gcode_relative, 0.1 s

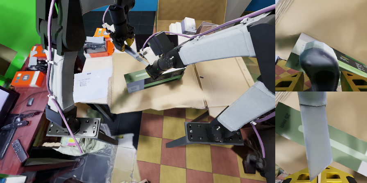R 277 -32 210, 33 35 -88, 71 -70 -1, 0. L 391 95 252, -8 -8 -99, 77 -64 -1, 38. Camera -84 -2 742, 43 5 -90, 5 -100 -3

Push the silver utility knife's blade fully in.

T1 G91 G1 X4.2 Y5.2 Z0.3
T2 G91 G1 X0.0 Y0.0 Z0.0 A0.0 B0.0 C0.0 S15.4
